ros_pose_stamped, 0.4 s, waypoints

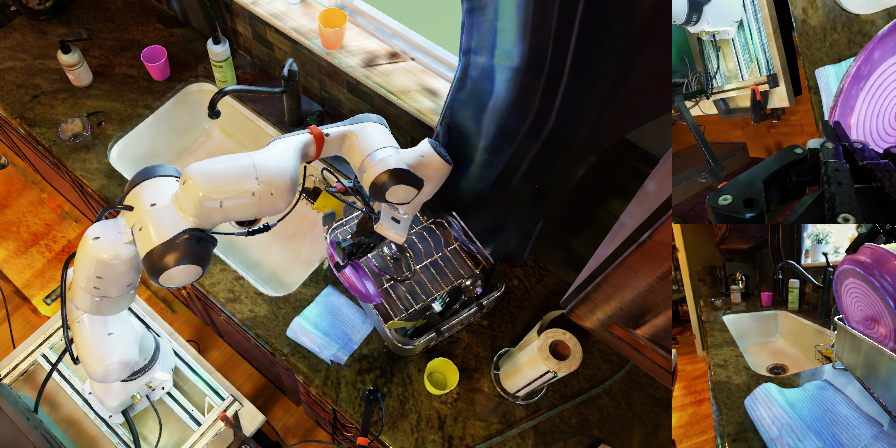R 425 -258 245, -61 16 -77, 74 -21 -63, 3. Camera 45 -585 1409, 34 31 -89, 68 -74 1
pose: {position: {x: 0.4255, y: -0.2576, z: 0.2446}, orientation: {x: -0.749, y: -0.571, z: 0.207, w: 0.266}}
gripper: {position: 0.0030}

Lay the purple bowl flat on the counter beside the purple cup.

pose: {position: {x: 0.4078, y: -0.2530, z: 0.3407}, orientation: {x: -0.749, y: -0.569, z: 0.207, w: 0.268}}
gripper: {position: 0.0000}
